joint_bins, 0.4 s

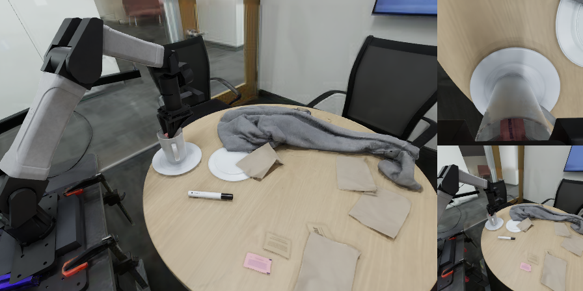R joints 29 141 113 -64 0 19, 358 219 119, -4 -1 -100, 18 -98 0, 31. Camera 239 -413 535, 35 70 -62, 86 -50 -8

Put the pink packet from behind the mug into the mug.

128 128 127 128 128 128 100
